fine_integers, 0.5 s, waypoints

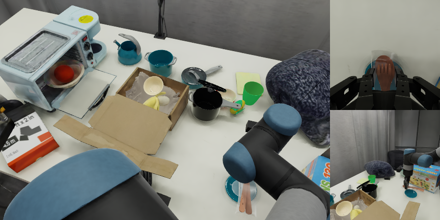R 539 -135 67, 0 0 -100, 8 -100 0, 32. Camera 164 -2 777, 57 22 -79, 36 -93 0
53863,-13472,6663,31376,1289,68,3158

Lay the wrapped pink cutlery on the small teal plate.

55063,-13266,3467,31417,1364,24,4845
